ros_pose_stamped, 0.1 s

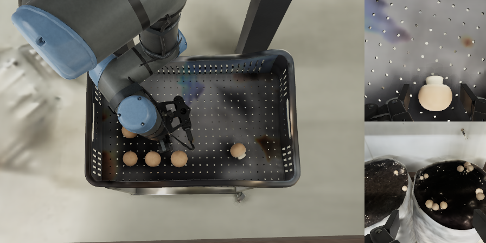R 377 -306 1372, 84 4 -54, 3 -100 -1, 88. L -420 61 668, 5 -15 -99, -96 -30 0, 64. Camera -626 -3 1892, 19 1 -98, -1 -100 -1
right_pose: {position: {x: 0.3769, y: -0.3064, z: 1.3716}, orientation: {x: -0.877, y: -0.012, z: -0.481, w: 0.014}}
right_gripper: {position: 0.0875}
left_pose: {position: {x: -0.4200, y: 0.0610, z: 0.6680}, orientation: {x: 0.803, y: -0.591, z: 0.064, w: 0.045}}
left_gripper: {position: 0.0638}

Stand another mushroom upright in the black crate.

right_gripper: {position: 0.0876}
left_pose: {position: {x: -0.4201, y: 0.0612, z: 0.6668}, orientation: {x: 0.803, y: -0.591, z: 0.064, w: 0.045}}
left_gripper: {position: 0.0241}
